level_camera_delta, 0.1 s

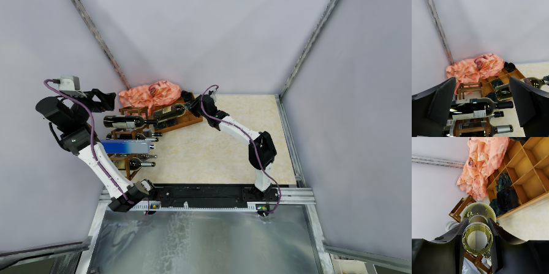R -112 710 584, -52 35 77, 45 89 -10, 29. L -426 467 454, 10 0 99, 99 -1 -10, 86. Camera 973, -2 88 47, 100 2 0

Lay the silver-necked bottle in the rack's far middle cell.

R489496498499501511471 L500500500500500500501
